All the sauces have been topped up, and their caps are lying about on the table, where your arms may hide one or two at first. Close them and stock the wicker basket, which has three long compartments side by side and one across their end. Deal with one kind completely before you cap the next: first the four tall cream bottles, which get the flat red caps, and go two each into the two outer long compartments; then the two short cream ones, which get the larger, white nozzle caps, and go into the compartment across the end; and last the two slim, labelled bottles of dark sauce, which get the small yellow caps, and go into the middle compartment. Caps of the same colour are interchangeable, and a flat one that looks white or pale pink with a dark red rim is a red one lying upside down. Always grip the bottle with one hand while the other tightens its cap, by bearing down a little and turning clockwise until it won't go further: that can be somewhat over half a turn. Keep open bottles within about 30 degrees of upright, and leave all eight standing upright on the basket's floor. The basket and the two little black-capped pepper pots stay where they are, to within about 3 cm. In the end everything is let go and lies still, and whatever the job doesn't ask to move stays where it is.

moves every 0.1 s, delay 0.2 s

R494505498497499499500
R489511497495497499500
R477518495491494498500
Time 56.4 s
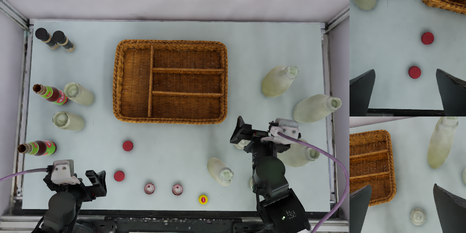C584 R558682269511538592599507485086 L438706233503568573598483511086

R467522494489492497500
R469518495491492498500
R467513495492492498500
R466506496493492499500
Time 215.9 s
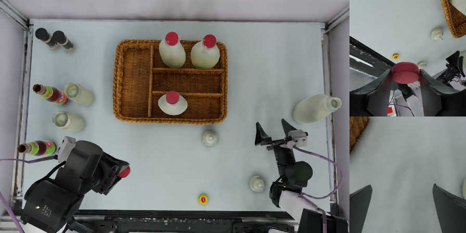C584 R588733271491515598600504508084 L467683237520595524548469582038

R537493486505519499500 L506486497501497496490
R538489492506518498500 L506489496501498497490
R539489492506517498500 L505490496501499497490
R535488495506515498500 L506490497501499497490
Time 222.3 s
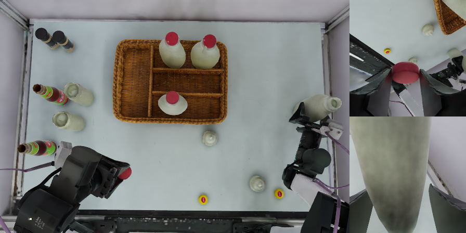C584 R619725285532504595595500468050 L468679236522594526543467584038

R502498500501501500481
R501498500501501500483
R501498500501501500484
R501498500501501500484
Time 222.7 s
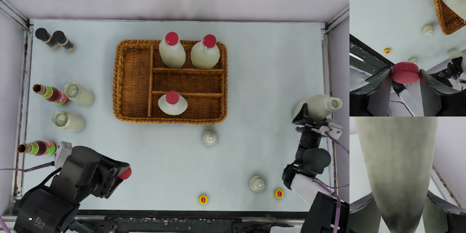C584 R619725285532504595595500468047 L468679236522594526543467584038

R501491500
R501483500
R501466500
R501449500
R502432502503500499490
R503416505507500497490
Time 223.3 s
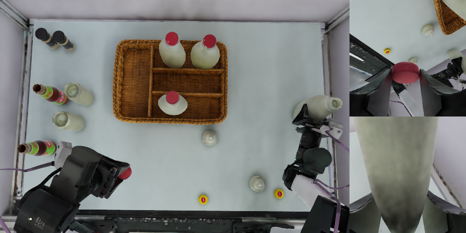C584 R619725283533510594594501467047 L468679236522594526543467584038

R504421509511500495490
R504427508512500495490
R503438507511500496490
R502450505510500496490
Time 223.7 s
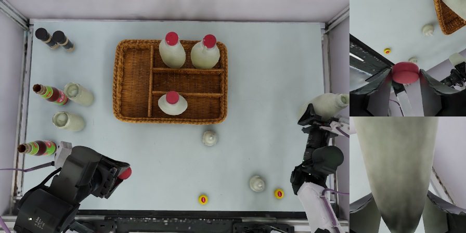C584 R619713284533513594594501467047 L468679236522594526543467584038

R503449506512500495490
R503444507515500494490
R504441508517500494490
R504439509518500493490
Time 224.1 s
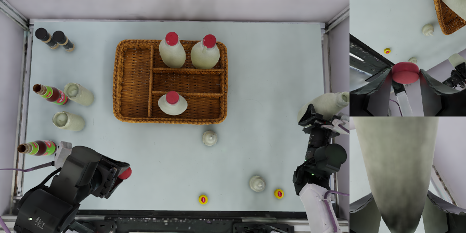C584 R618716282532520592594501467047 L468679236522594526543467584038

R504437510519500493490
R504439509518500493490
R503450507515500494490
R502468505511500496490
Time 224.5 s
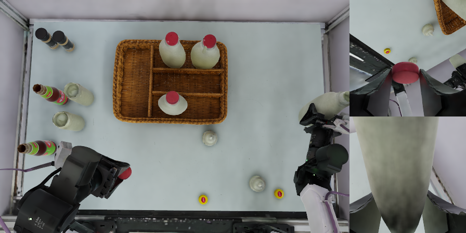C584 R619708284533514593594501467047 L468679236522594526543467584038

R501488503506500498490
hold
R501507500
R501509500
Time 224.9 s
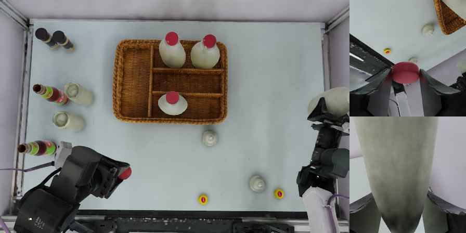C584 R619698285533502594594500467047 L468679236522594526543467584038

R500510500
R499512500
R500512500497500501490
R500510499
